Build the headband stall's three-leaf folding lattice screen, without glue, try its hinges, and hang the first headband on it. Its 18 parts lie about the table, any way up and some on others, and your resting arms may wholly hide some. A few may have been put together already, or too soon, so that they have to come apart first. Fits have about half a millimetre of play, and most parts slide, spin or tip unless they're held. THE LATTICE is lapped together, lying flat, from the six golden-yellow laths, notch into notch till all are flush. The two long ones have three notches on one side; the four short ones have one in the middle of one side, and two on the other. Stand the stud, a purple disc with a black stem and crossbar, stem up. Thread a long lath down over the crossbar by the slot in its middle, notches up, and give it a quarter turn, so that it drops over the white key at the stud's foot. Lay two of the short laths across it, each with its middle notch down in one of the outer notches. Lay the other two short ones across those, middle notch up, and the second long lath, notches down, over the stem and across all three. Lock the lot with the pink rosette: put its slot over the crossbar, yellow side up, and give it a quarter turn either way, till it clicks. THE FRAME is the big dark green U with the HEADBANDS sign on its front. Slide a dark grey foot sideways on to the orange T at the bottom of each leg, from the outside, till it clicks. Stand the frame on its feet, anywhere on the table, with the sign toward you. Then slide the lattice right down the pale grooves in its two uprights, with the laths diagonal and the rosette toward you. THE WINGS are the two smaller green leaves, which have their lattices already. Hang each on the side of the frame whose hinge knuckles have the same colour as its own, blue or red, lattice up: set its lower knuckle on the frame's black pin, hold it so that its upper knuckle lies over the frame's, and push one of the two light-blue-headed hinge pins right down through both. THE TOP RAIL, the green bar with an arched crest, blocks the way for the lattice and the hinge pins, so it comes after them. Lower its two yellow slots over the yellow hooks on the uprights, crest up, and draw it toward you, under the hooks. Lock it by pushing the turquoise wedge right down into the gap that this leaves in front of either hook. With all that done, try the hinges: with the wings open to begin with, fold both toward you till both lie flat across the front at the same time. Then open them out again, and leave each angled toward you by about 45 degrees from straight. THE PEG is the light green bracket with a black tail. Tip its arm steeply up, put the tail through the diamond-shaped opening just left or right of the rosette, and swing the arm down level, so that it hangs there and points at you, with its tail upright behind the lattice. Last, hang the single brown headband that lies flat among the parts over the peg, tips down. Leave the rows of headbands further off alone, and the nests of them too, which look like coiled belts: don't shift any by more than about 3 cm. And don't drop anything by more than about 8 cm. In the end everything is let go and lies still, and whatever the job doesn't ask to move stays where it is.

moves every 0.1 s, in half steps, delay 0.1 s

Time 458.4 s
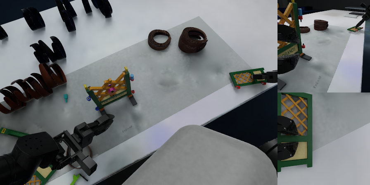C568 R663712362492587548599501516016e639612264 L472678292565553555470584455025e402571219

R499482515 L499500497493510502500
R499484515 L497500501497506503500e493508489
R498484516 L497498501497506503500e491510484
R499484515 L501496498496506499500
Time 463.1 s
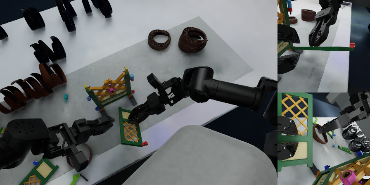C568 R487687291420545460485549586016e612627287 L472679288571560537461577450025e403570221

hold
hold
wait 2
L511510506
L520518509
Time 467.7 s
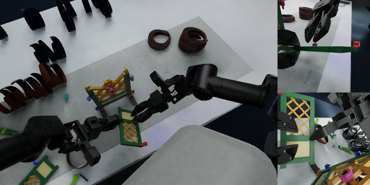C568 R491685293421546460484548586028e615624287 L480685292571560537460577450010e406576228

R505492504
R505492504
R507492505
R507492505
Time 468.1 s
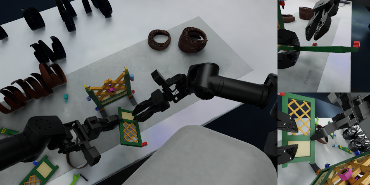C568 R493684294421546460484548586028e616624287 L480685292571561537460577450010e406576228

R507494505
R505494504
R507494505
R507492505
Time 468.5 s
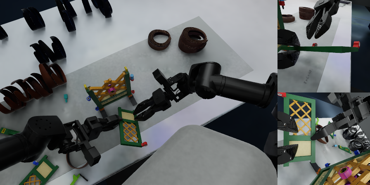C568 R494684295421546460484548586028e617623287 L480685292571561537460577450010e406576228

R505492504
R501494503
R502496501
R502496501
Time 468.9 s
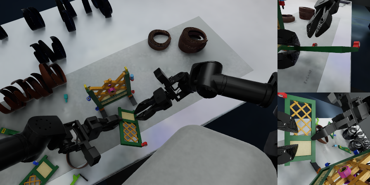C568 R495683295421546460484548586028e617622287 L480685292571561537460577450010e406576228

hold
R499496502
hold
R498492510502502501500e503500499
R495478537512508502500e508498495
R493458572526518503500e516496487
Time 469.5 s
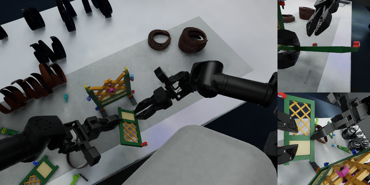C568 R494682297420546462485547587028e618622287 L480685292571561537460577450010e406576228

R497440601537524503500e523494483
R507422615544528503500e527490480
R516414619544530501500e527488478
R524414609542528501500e526488482
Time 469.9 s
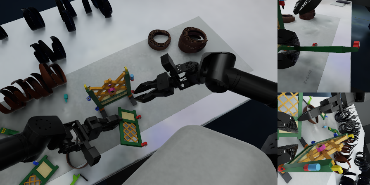C568 R494669318415551490501522598028e622620284 L480685292571561537460577450010e406576228

R525426588535522502500e521488484
R521452554521514501500e515492488
R511484521509506499500e506498496
R502498505
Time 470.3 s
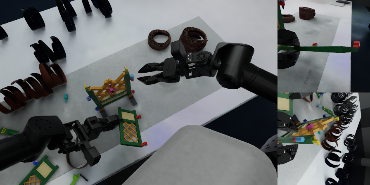C568 R498656333414550512514502599028e626618281 L480685292571561537460577450010e406576228

hold
hold
hold
R495506502
R489510502
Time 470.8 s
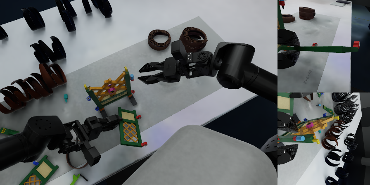C568 R499656333414550512515500599028e626619281 L480685292571561537460577450010e406576228

R485510501
R486510503
R488508504
R490510503
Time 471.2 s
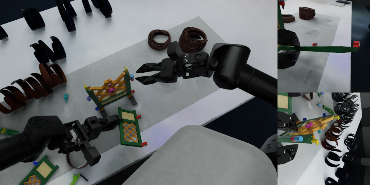C568 R496658333414550512514500599028e624621282 L480685292571561537460577450010e406576228

R493508502
R493508502
R494506504
R494508504
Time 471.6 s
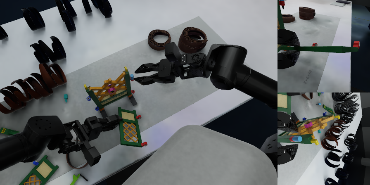C568 R494659333414550512514500599028e622622282 L480685292571561537460577450010e406576228

R493508502
R493508502
R493506502
R493506502499502502500
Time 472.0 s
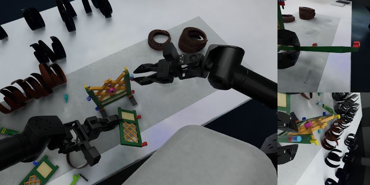C568 R493660334414550512515500599028e621623282 L480685292571561537460577450010e406576228

R493506502
R493508502
R493508502
R493506502
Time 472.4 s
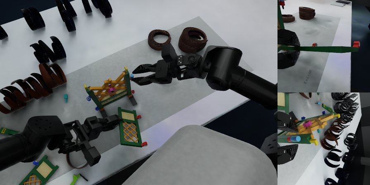C568 R492660334414550513515501599028e620625282 L480685292571561537460577450010e406576228

R495506502
R497506503500500500472
R499504502500500500472
R500502500500500500481
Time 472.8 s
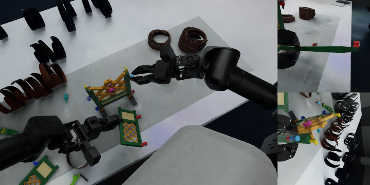C568 R491661334414550513515500599017e619625282 L480685292571561537460577450010e406576228

R500502500500500500487
R500500500500500500487
R498500499500500500487
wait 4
R500492500
R500484500
R500478500
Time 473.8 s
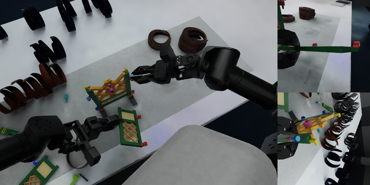C568 R491661334414550513515501599014e619625283 L480686292571561537460577450010e406576228

R500474500
R500474500
R499474502
R499474502
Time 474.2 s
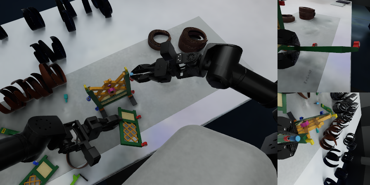C568 R491657334414550513515501599014e619624284 L480686292571561537460577450010e406576228

R501474503
R501482503
R501492503
hold
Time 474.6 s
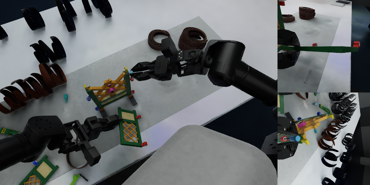C568 R490654334414549513515501599014e619623284 L480686292571561537460577450010e406576228

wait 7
R508494501 L506500500497488490491
R517490500 L512502502492474482491
R519488501 L520504497489470479491
R516486497 L522502497489472479491
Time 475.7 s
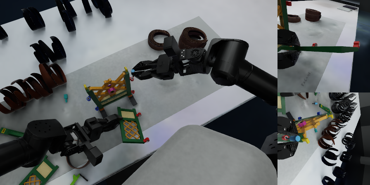C568 R493652334414550513516500599014e620622284 L480686293570557544472578443010e405579226

R510490497 L516500497492484486491
R509492499 L514500497493486489491
R509490499 L515500501494480487491
R509488499 L518502498495482485491e490528479
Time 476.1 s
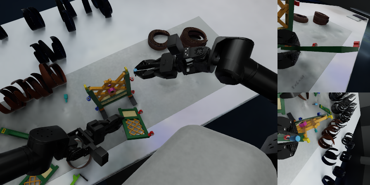C568 R495650334414550513516500599014e623620284 L483686293568552551489576436010e403583223

R507490498 L516500497492484486491e492528480
R507492498 L513500500492482486491
R506492500 L515498501496484488491
R506494500 L513500498495488490491
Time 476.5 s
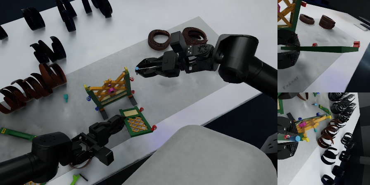C568 R496647335414549514516500599014e624618284 L485686294565549558505574433010e402587220

R506494500 L513500498495488490491
R505494498 L511500500496488492491
R505496498 L511500498496490492491
R504496499 L513498500497490490491
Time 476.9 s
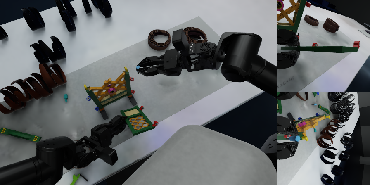C568 R498646335414549514516500599014e625617284 L486687294563547562515571431010e402590219

R504496499 L510500502495490492491
R504496499 L509500499496492492491
R504496499 L511498500498492493491
R505496498 L509500499496490492491
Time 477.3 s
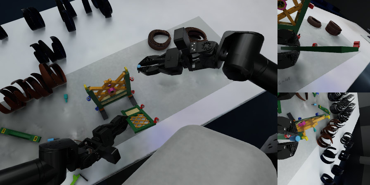C568 R498644335414549514516500599014e625616284 L487687295561545566523569431010e402592219

R505496498 L511498500495490492491
R505496498 L510500502496490492491
R504496499 L512498502496490492491
R504496499 L511500500496492492491
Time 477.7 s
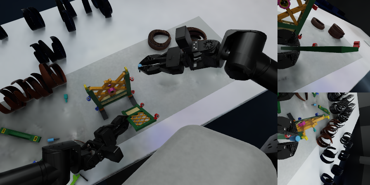C568 R499643335414549514516500599014e626615283 L488687295557544569532565431010e402594219

L509498499499496496491e499512491
L507498498e498508493
R501504496 L505498498
R501502496 L505498498
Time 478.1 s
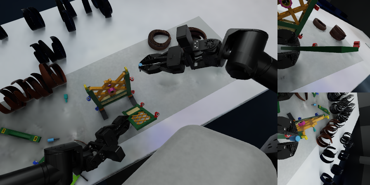C568 R500643336414549514516500599014e626615283 L488687296556544570536564432010e402596218

R501500498 L505498498
L505500498
L503500499
hold
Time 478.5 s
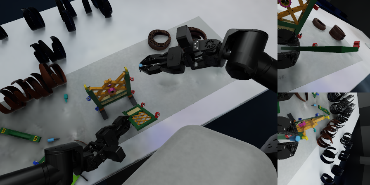C568 R500643335414550513515500599014e626614283 L489687295556543570536564432010e402596218

L504500506495488492491
L509500510492474482491
L516502508490470479491
L519504505489472479491
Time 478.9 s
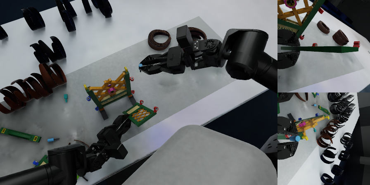C568 R500643335414550513515500599014e626614283 L489687297550542575549558435010e403599218

L520502509489472479491
L517502511490472479491
L517502511490472479491e513544494
L516502510489470479491e515546493
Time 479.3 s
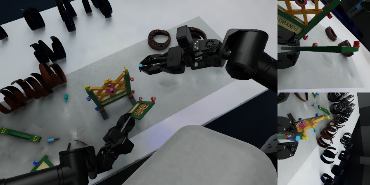C568 R500643335414550513515500599014e626614283 L492688299539542582570544444010e405606218

L515500512489470479491
L516500514490470479491
L516498514491470478491
L512500513490472479491
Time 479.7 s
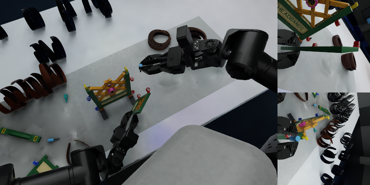C568 R500643335414550513515500599014e626614283 L494688302526543586587529459010e409614218

L510502514490470479491
L509500516490470479491
L509502516490472479491
L506500517490470479491e527542495
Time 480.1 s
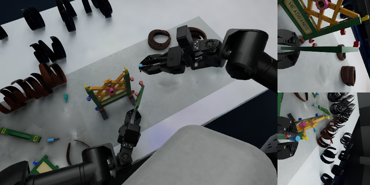C568 R500643335414550513515500599014e626614283 L495688304514547587597513478010e413621220

L506500519493478485491e522534497
L508498520497490490491
L501498520499494496491
L502500513499494497491
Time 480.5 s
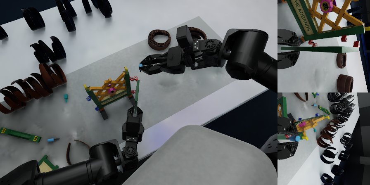C568 R500643335414550513515500599014e626614283 L496688308507550587599503490010e417626220

L502500511499496497491
L504500512499496497491
L502500513499496497491
L502500511499496497491
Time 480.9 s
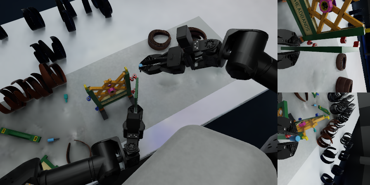C568 R500643335414550513515500599014e626614283 L496688310505550586600501494010e418627222

L502500507
hold
hold
hold
